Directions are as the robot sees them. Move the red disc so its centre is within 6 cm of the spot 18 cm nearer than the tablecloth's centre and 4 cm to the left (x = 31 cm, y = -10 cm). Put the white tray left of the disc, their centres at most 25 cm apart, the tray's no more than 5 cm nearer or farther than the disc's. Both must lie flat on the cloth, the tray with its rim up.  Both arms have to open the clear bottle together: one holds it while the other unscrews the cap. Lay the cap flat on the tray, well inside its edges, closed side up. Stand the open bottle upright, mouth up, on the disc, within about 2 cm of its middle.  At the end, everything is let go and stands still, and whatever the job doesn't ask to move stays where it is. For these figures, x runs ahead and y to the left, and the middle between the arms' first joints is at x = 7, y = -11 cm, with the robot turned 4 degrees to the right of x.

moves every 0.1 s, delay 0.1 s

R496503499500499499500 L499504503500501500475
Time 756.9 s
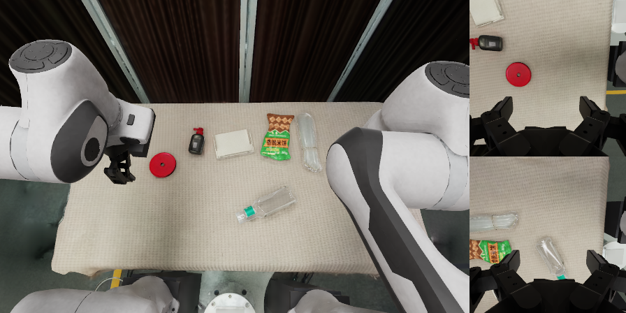C567 R562642299500600498494498400085e555555182 L438641309498600499493499400085e430555192

R492506499500498499500 L497508505500502500475
R476520497501494495500 L491526516500507500478
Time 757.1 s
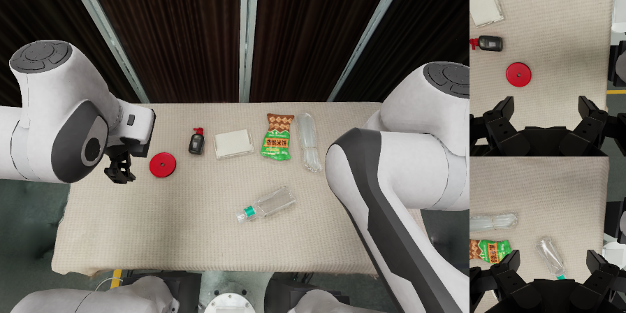C567 R561643299501600498496498400085e555555182 L438642310498600499492499400072e430554193

R463531495502490493500 L486541526500511499488
R451541493502487490500 L482555534500513499500
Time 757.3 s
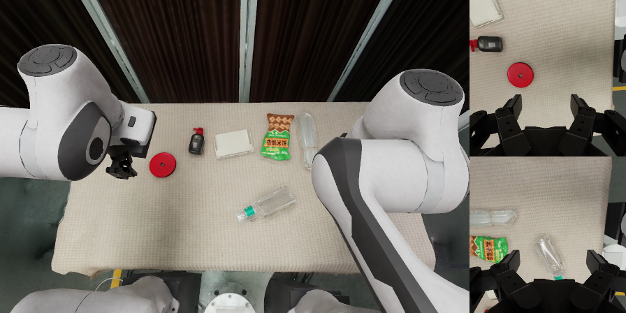C567 R553649298506600499504498400085e555555182 L435650315498600499483499401060e430552201

R449543493502487490500 L481557537501515499500
R448543495502487490500 L482555537501515499500
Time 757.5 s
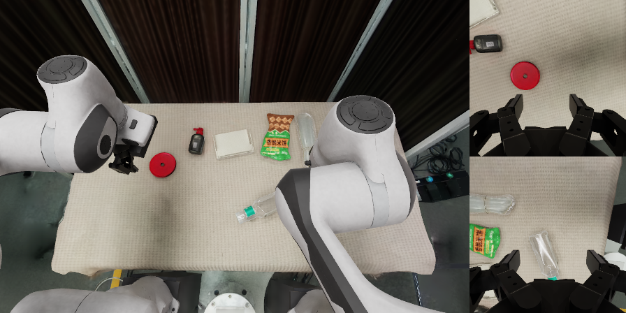C567 R543657296513599501514499401085e555554185 L431662322498600500472499404060e430549214

R447544496503487491500 L481555537500515499500
R448543495503487491500 L481555538500515500500
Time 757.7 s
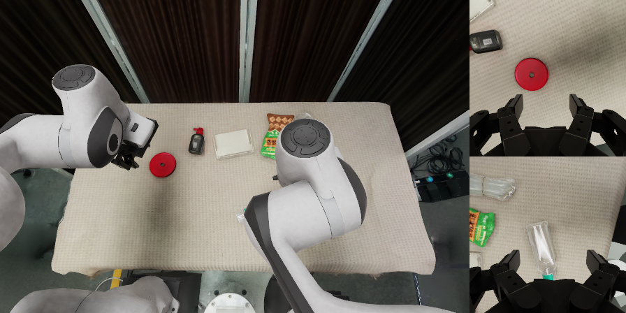C567 R532667294520598504524500403085e553552190 L427674329499600500461499408060e430548230

R448543495503487490500 L482556538500515499500
R455538496503488491500 L484550534500514499500
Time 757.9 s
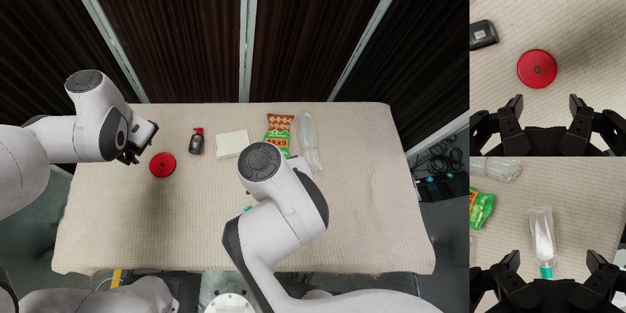C567 R524673293524597508531500405085e551550197 L424683335499600500454499411060e431549242

R461532499503490493500 L485544530500512499500
R479517501502495496500 L491526520500507500500
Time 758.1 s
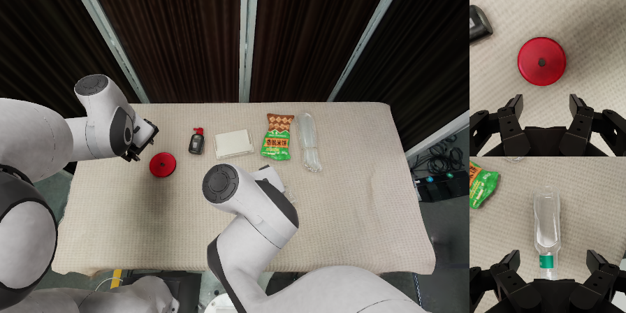C567 R514681292529595512540499408085e547549206 L421693341499600500445499417060e432552255

R489508501 L496513510500503499500
R499500502 L500500503
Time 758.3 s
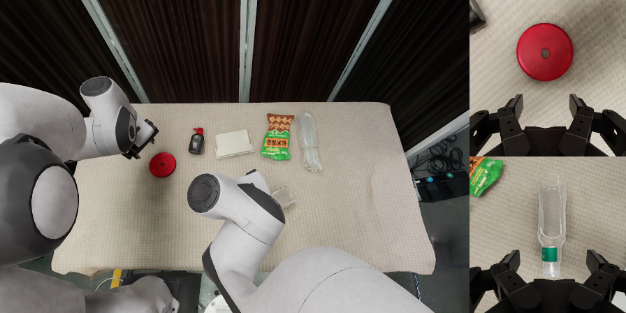C567 R510684292531594514542499409085e545548212 L419699345499600500441499419060e432555263

hold
hold
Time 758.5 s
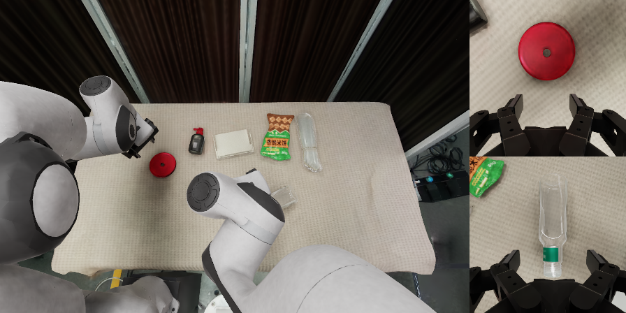C567 R510684292531594514542499409085e545548212 L419699345500600500441500419060e432555263

hold
hold
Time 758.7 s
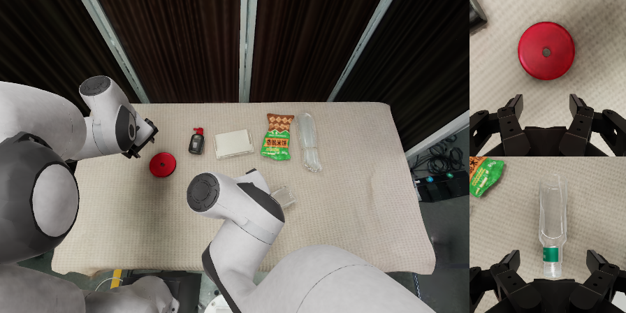C567 R510684292531594514542499409085e545548212 L419699345500600500441500419060e432555263

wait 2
R503505501
R506509503
R517525508 L500502500
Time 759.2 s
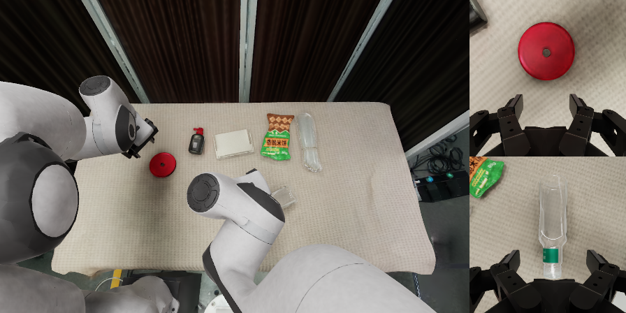C567 R511685292532594514542499409085e544548213 L419699345500600500441500419060e432555263

R526537512500501501500 L500504500
R529543513 L500511500
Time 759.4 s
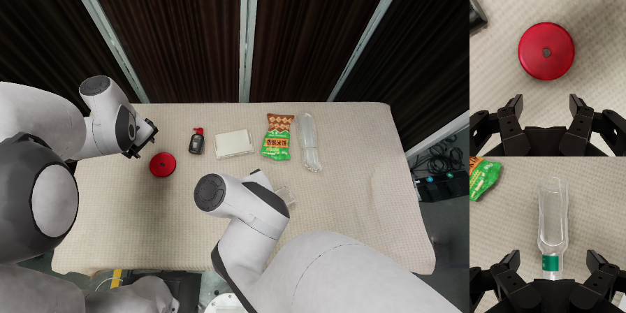C567 R515690294532594514542499409085e544548219 L419699345500600500441500419060e432555263

R524540512500501501500 L500517500
R515531510 L500520500
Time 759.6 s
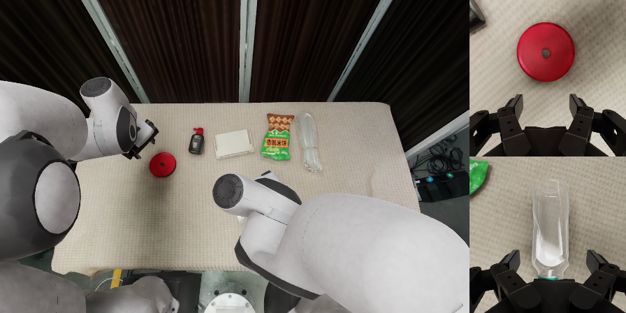C567 R521700296531594513541499409085e546549232 L419701345500600499441500419060e432556265

R510528508 L500519501
R506520505501500500460 L500517501
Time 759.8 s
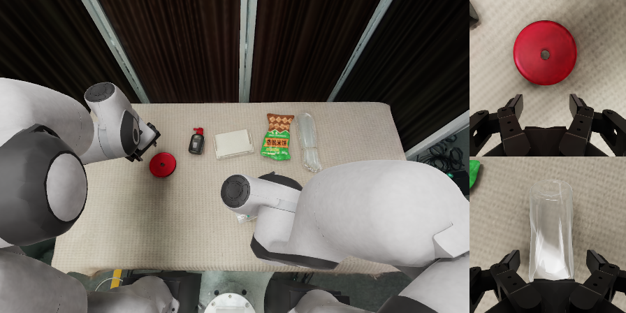C567 R524706298531594513540499408085e550552243 L419705344500600499441500419060e432558268

R504513503501500500460 L500517501
R501505501501500499460 L500517502
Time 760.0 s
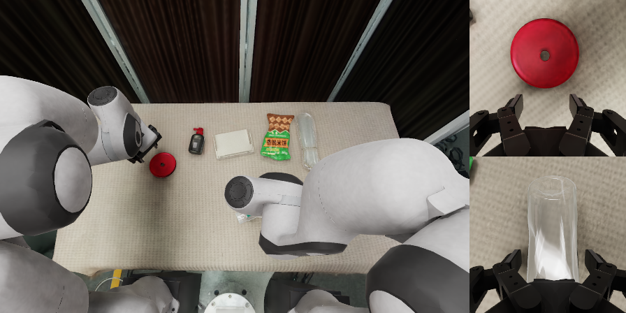C567 R526710298531594513540500408077e552554249 L420708344500600499441500419060e432559270

R500501501500500499460 L500516502
R500500501500500500460 L500511502
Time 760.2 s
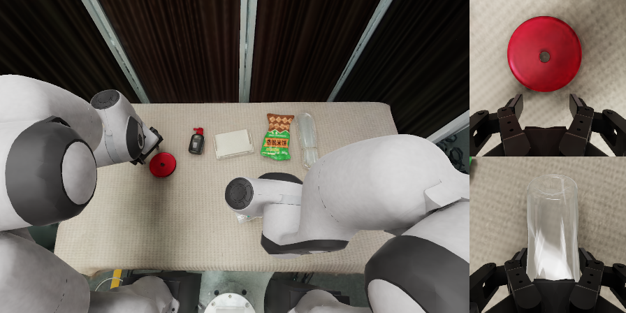C567 R526711298531594514540500408058e552554251 L420711344500600499441500419060e432561273

R500500501500500500460 L500507501
R501501500500500500460 L506503497
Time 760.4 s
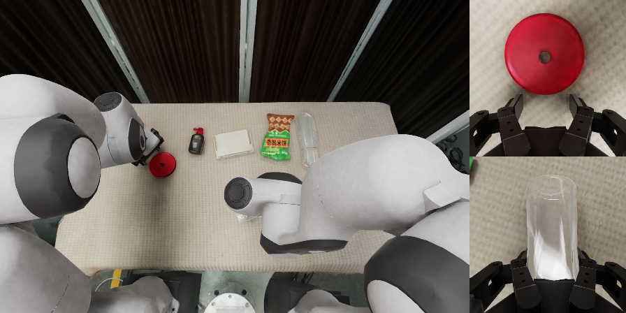C567 R526710299531594514540500408051e552554251 L420713344500600499441500419060e432562274

R501501500499500500460 L511502493
R500498499499500500460 L521501485
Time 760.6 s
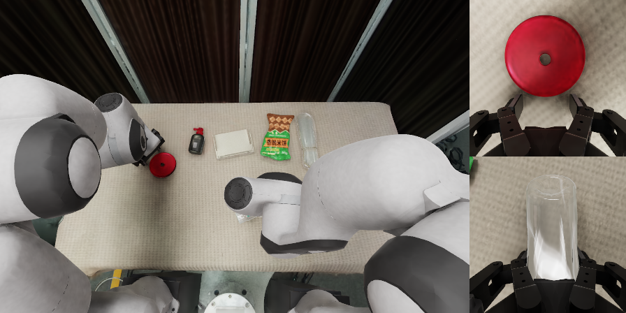C567 R526711299531594514540500408050e552554250 L421714344500600499441500419060e432562274

R500496499 L528499480
R500478499 L532499476
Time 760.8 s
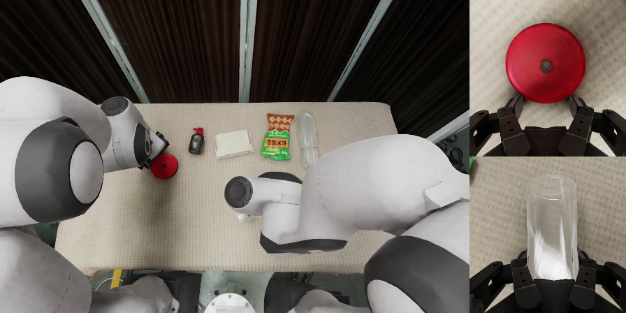C567 R526710299531594513540499408050e551554249 L427714339501600499441500419060e435561272

R500461500 L532500476
R501447499500500502490 L532500477
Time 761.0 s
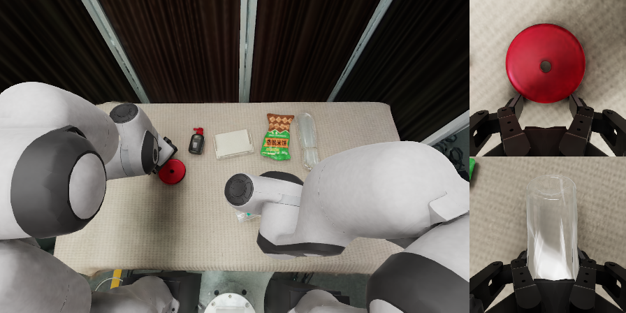C567 R526706299531594513540499408050e550552243 L433714335501600499441500419060e436559270

R501447496498500505490 L532500477
R503463496493501516490e503496437 L533500476
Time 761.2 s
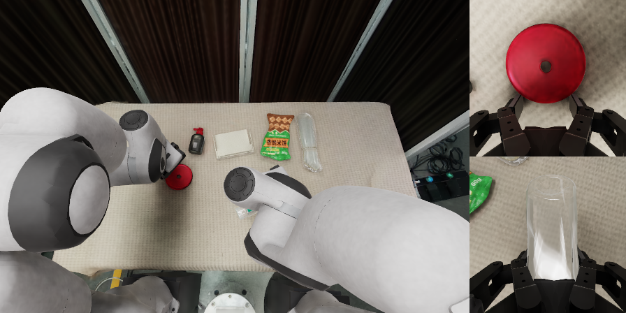C567 R526693299529595513540500408050e546548223 L441714329500600499441500419060e439558267

R505474498489501524490e519498463 L532500476
R507488497486501531490 L532500476
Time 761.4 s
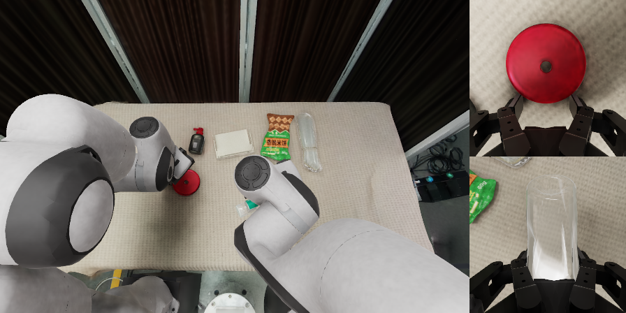C567 R527687299515599506539500408050e548548215 L448714324500600499441500419060e441557265

R506492498486501532490 L532499477
R503492499487501533490 L532500477
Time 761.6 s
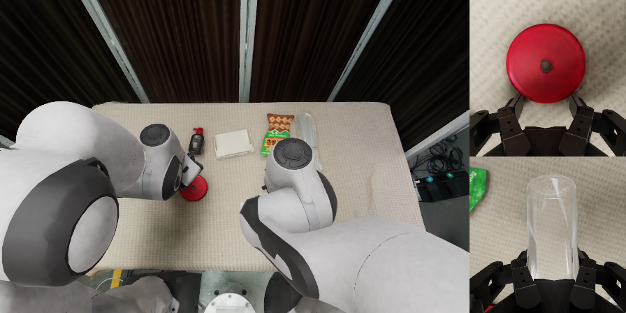C567 R528687298500600499538499407050e552547215 L453714320500600499441500419060e443556263

R502493500488501532490 L532500477
R504496501489501530490 L532500476
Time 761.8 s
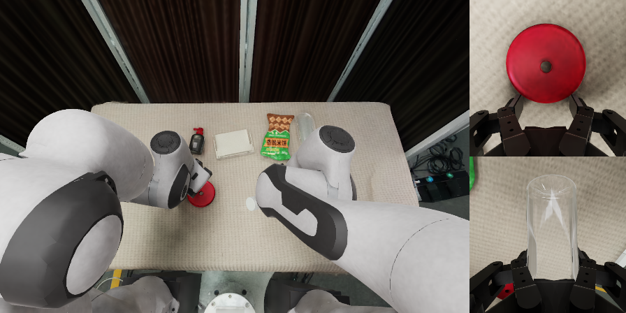C567 R530685298470595488536500407050e557547218 L462714314500600499441500419060e446555260

R504498501489500529490 L532500476
R504498502489500530490 L533499477
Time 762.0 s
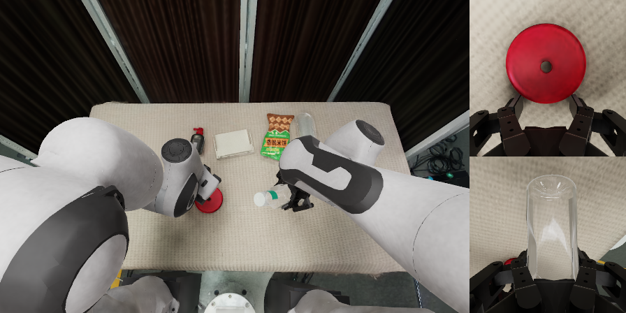C567 R531685298456588483536499407050e558547223 L467714310500600499441500419060e448555259

R505499503489501530490 L533500477
R505501503489501530490 L531500478
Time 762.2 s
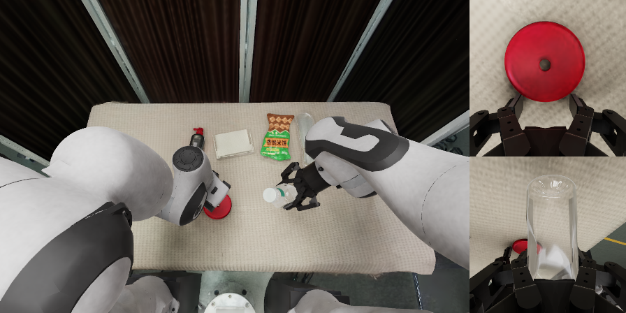C567 R532684297438575476535499406050e560549233 L474714305500600499441500419060e450555257

R505501502490501529490 L528500479
R504500503491501525490 L520499486
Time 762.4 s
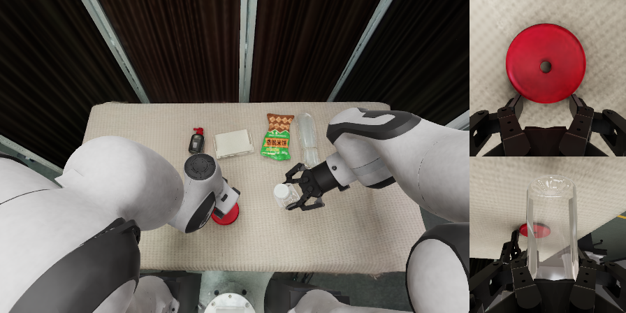C567 R533685297420553471534499406050e562554249 L482714299500600499441500419060e453555255

R504500503493501521490 L513499491
R500498503497500512490 L504500497
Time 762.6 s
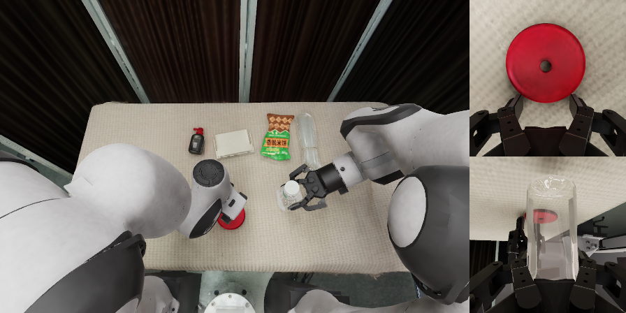C567 R535685297414541469533499406050e563558257 L484714298500600500441500419060e454554254

R500498503499500505490
R498496502
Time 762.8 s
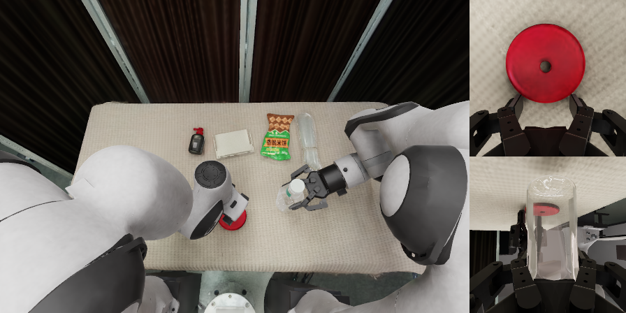C567 R535686298411534469533500406050e565561263 L485714297500600500441500419060e454554253

R497496501
R498498500
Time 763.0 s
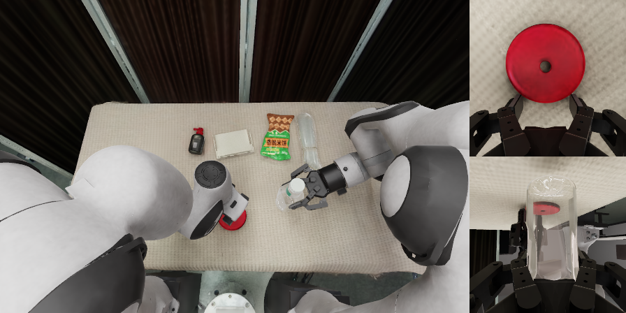C567 R535685298411534469533500406050e565561263 L485714297500600500441500419060e454554253

R498499500
hold
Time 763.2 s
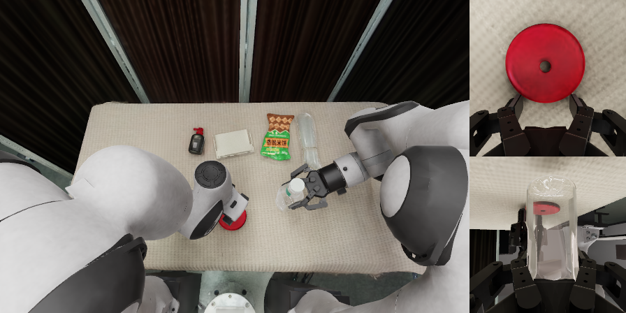C567 R535685298411534468533500406050e565561263 L485714297500600500441500419060e454554253

hold
hold
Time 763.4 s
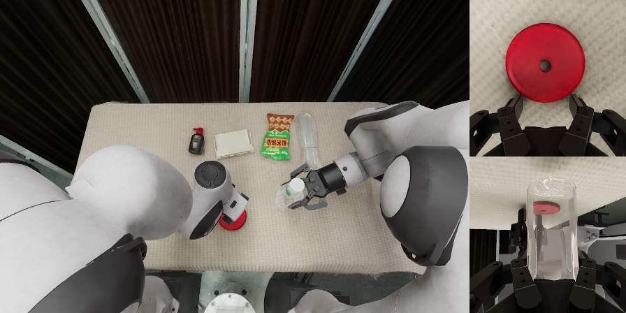C567 R535685298411534468533500406050e565561262 L485714297500600500441500419060e454554253

L499493501
L498486503500499500500
L500481516500492500500
